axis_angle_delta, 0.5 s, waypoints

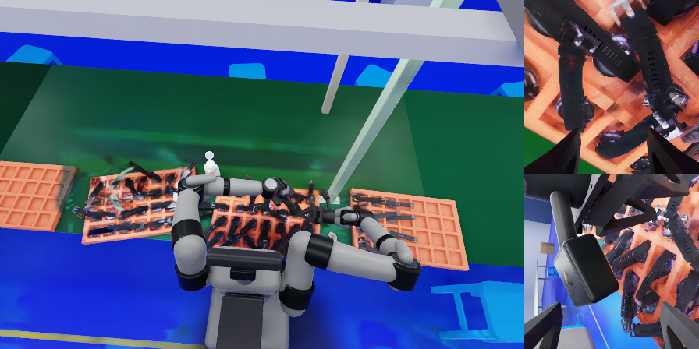R 285 -191 188, 13 92 -36, 25 -38 -89, 66. L 367 -101 110, -1 0 -100, -65 76 1, 45. Camera -126 -37 1303, 46 2 -89, 9 -100 2

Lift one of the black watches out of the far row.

right position: -0.6 -0.7 0.2; rotation: 0.57 0.40 -0.72 12.0; gripper: 6.6
left position: 0.9 -2.5 -0.7; rotation: -0.14 -0.09 -0.99 3.0; gripper: 4.6
